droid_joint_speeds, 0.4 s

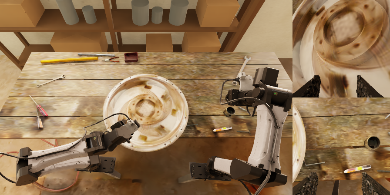R joints -13 76 98 -83 -7 -12, 278 -350 308, 49 2 -87, 1 -100 -2, 51. L joints -65 45 32 -33 -34 4, 184 135 153, 75 -29 -59, -61 -64 -46, 43. Camera -114 27 930, 51 3 -86, 6 -100 0

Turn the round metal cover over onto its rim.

[-0.01, 0.00, 0.00, 0.00, 0.00, -0.02, 0.45, -0.72, 0.28, -0.10, 0.37, -0.63, 0.30, 0.55]
